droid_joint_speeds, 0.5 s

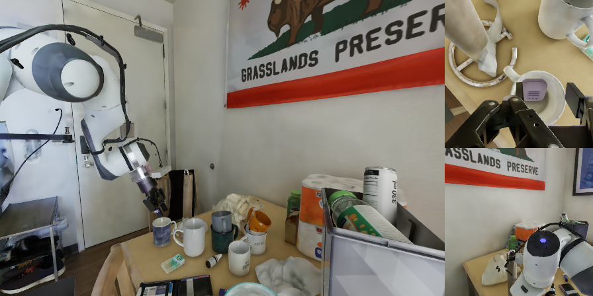R joints -4 27 43 -121 -62 127 -59, 511 282 139, 34 -32 -89, -67 -74 1, 49. Camera 247 -464 517, 62 78 -12, 78 -62 1

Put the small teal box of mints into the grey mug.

[-0.43, -0.30, -0.01, -0.51, -0.07, 0.73, -0.71, 0.24]
